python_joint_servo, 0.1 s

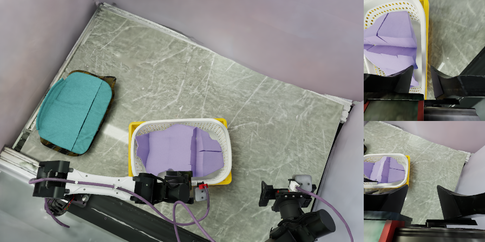R joints -33 65 64 -43 -50 -36, 295 -358 260, 81 39 -44, 43 -90 -2, 86. L joints -71 104 75 -26 -17 2, 191 -86 95, 45 -42 -79, -86 -45 -26, 50. Camera 87 -132 1241, 26 12 -96, 41 -91 0
right.servo_j([-0.583, 1.138, 1.123, -0.758, -0.877, -0.624])
right.gripper.move(0.086)
left.servo_j([-1.230, 1.817, 1.308, -0.462, -0.291, 0.038])
left.gripper.move(0.050)

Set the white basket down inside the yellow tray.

left.servo_j([-1.243, 1.784, 1.446, -0.665, -0.276, 0.022])
left.gripper.move(0.052)
